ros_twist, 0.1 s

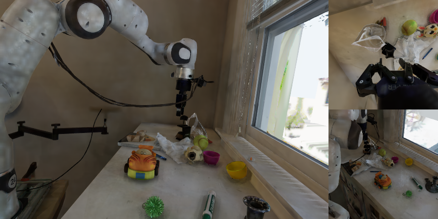R 622 283 125, -3 -1 -100, -50 -86 2, 65. Camera 329 -562 266, 24 96 -14, 97 -23 8

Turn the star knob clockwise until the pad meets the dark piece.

twist: {linear: {x: 0.000, y: 0.000, z: -0.035}, angular: {x: 0.01, y: 0.01, z: 0.06}}
gripper: {position: 0.065}
